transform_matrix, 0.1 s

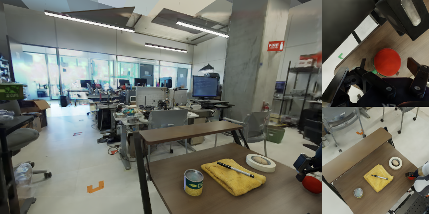R 436 -160 28, 21 2 -98, 63 76 15, 84. Camera 267 526 368, 90 -39 -17, -39 -92 3
matrix: -0.750 0.628 0.208 0.436 0.645 0.764 0.019 -0.160 -0.147 0.148 -0.978 0.028; gripper: 0.084

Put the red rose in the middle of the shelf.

matrix: -0.750 0.627 0.209 0.436 0.644 0.764 0.019 -0.160 -0.148 0.149 -0.978 0.027
